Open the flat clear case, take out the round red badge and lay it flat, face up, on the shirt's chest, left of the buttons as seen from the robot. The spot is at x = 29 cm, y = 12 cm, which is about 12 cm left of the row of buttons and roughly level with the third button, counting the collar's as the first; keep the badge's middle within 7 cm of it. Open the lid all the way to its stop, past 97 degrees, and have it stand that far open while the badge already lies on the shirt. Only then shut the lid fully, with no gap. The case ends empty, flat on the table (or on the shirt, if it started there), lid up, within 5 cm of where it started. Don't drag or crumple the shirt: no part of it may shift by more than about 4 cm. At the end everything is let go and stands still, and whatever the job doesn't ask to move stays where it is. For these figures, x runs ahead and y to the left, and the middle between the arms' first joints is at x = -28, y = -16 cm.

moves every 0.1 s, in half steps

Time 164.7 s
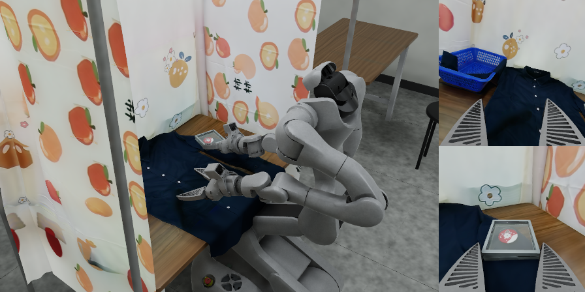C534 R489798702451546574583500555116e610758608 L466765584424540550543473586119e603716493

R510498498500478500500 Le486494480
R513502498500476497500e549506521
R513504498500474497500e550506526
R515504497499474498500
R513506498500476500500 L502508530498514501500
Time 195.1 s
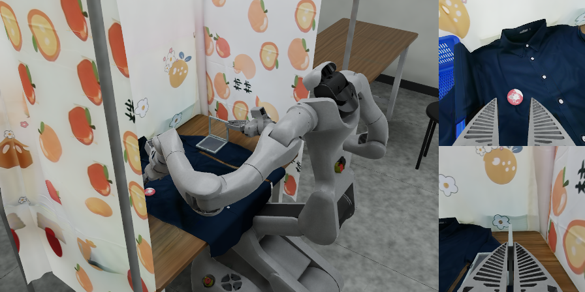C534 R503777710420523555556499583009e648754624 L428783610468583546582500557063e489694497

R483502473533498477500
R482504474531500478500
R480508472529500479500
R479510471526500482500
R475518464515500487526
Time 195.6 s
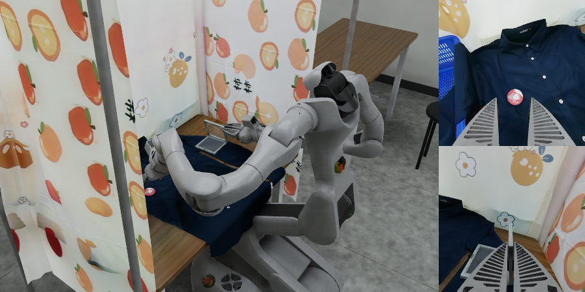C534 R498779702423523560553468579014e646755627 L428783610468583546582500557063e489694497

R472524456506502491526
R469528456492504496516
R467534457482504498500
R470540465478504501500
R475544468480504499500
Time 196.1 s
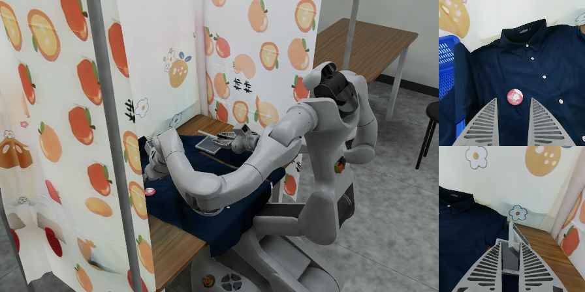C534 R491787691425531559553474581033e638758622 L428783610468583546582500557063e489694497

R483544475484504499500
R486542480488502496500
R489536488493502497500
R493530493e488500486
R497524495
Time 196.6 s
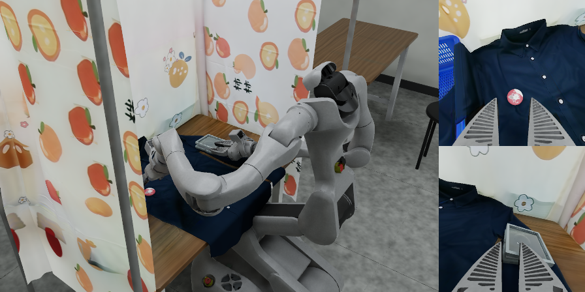C534 R488795688427536558554478581033e633759619 L428783610468583546582500557063e489694497

R499520496
R500516497
R500512497
R499506498
R502506499
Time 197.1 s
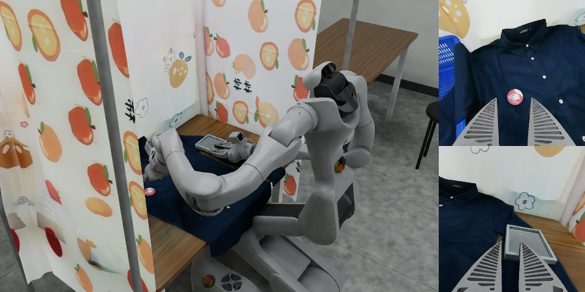C534 R488797687427535558554479581033e633758618 L428783610468583546582500557063e489694497

R507484500
R512462499
R528446505
R545442508
R555444508
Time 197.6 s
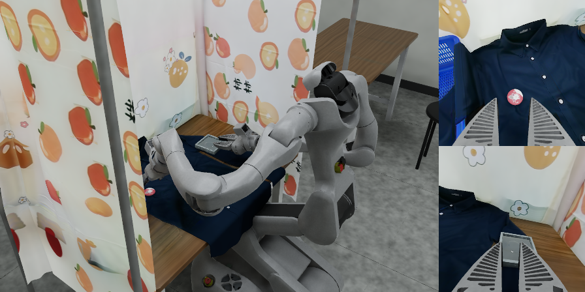C534 R494786689427535559555479581033e638757618 L428783610468583546582500557063e489694497

R558446506
R544462503
R532478500
R516492498
R506500498
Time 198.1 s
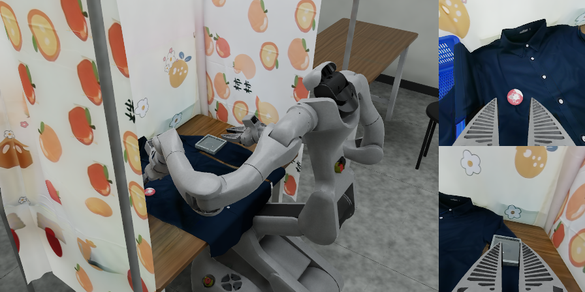C534 R501777690427535559555478581033e644754617 L428783610468583546582500557063e489694497

R502504499
R502504499
R502504499
hold
hold
hold
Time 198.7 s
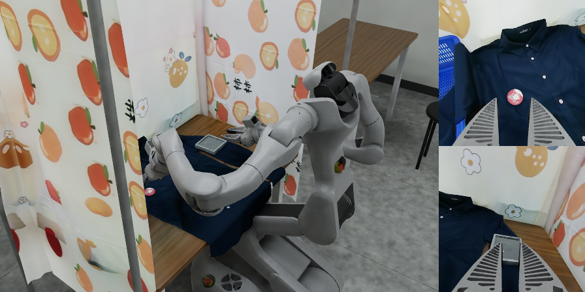C534 R502778690427536558554479581033e645754617 L428783610468583546582500557063e489694497

hold
hold
hold
hold
hold
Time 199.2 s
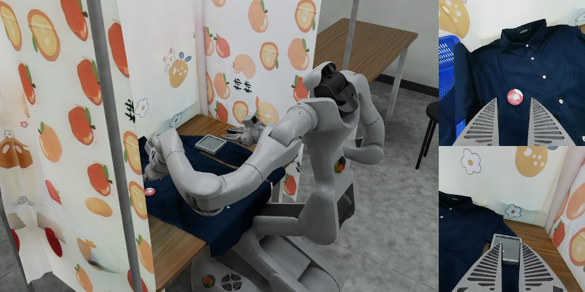C534 R502778690427536558554479581033e645754617 L428783610468583546582500557063e489694497

hold
hold
hold
hold
hold
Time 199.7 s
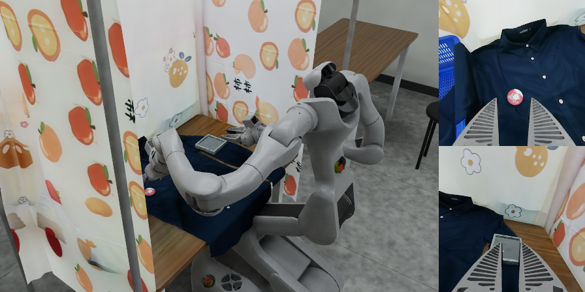C534 R502778690427536558554479581033e645754617 L428783610468583546582500557063e489694497

done
